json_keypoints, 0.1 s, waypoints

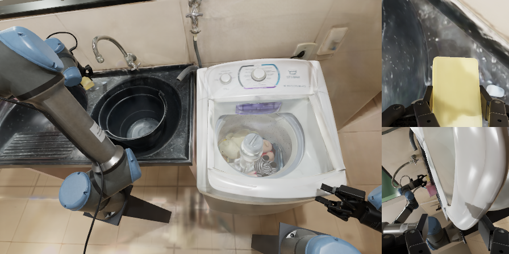R 193 -397 88, 30 93 -21, -38 -8 -92, 61. L 540 750 69, 18 27 -95, 82 -57 0, 54. Camera -3 -102 821, 43 23 -87, 25 -96 -14
{"right": {"points": [157.3, -509.1, 112.9, 208.6, -394.1, 125.5, 178.3, -400.7, 51.0]}, "left": {"points": [518.6, 717.8, 183.0, 570.7, 728.8, 69.3, 510.1, 770.9, 69.6]}}

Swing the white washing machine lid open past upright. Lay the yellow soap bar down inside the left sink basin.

{"right": {"points": [158.0, -508.9, 114.5, 209.3, -393.9, 126.7, 179.3, -400.4, 53.2]}, "left": {"points": [517.4, 718.6, 182.8, 553.7, 740.6, 69.3, 526.6, 759.9, 69.3]}}
